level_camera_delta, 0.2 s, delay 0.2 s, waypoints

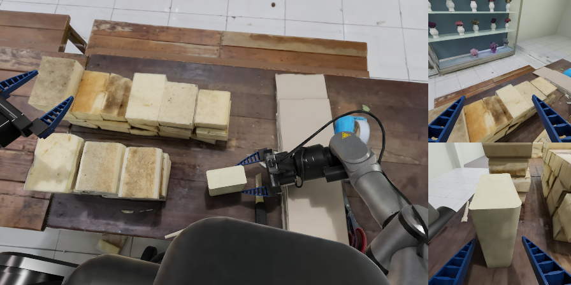R 80 803 149, -91 38 -15, -16 -1 99, 70. L -336 525 283, 57 24 78, 81 -4 -58, 101. Camera 883, 0 95 30, 100 0 0

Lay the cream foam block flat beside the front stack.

R491504497500499500499
